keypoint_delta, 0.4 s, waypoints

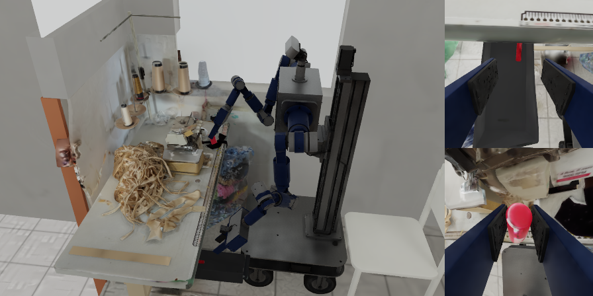R -55 1109 1737, -47 85 -22, 19 35 92, 25. L -17 1205 1071, -60 80 8, 13 0 99, 50. Camera 1232, 0 56 83, 100 0 0

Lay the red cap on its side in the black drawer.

R519471342556463419540459366 L500500500499500495501500504
